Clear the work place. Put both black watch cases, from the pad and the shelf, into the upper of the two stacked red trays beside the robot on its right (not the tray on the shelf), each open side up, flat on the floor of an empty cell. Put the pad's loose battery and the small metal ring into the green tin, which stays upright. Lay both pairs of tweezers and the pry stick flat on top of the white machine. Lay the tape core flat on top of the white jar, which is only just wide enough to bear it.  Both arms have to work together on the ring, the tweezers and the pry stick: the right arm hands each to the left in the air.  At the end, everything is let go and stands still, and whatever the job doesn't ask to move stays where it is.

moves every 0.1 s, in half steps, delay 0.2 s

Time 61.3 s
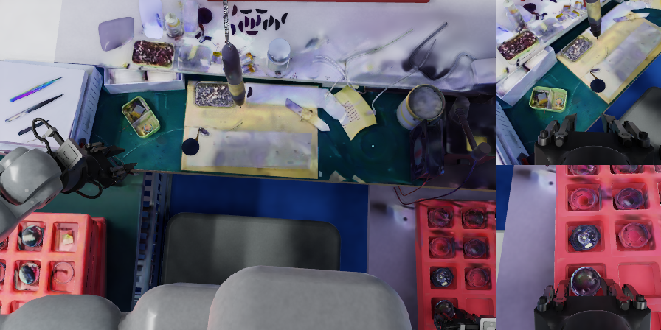C579 R622848231505594533600496496047e629691172 L444789316535588532564502423039e364685229

R500500506502500498505
R498500504
hold
hold
hold
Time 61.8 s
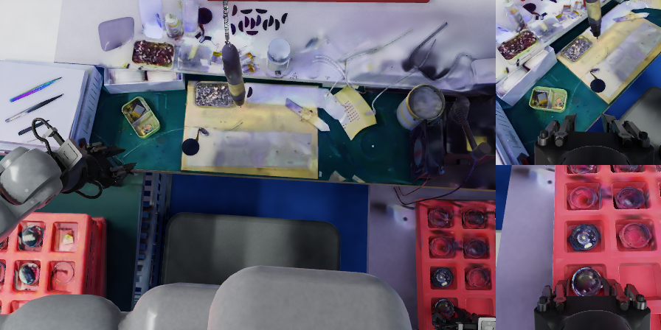C579 R622849232505594533600496497052e629692172 L444789316535588532564502423039e364685229

hold
R500480500
R500462500
R500422496
R500390494
R500374492498500500508
R504372490498502500508
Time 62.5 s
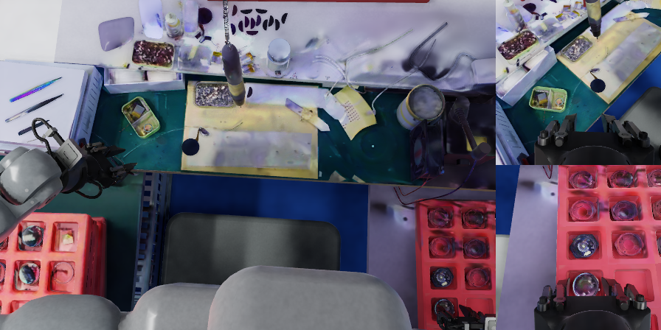C579 R622838233505594534600496497052e627683170 L444789316535588532564502423039e364685229

R506404490500502500506
R508438492e455450474
R506472494
R504490498
hold
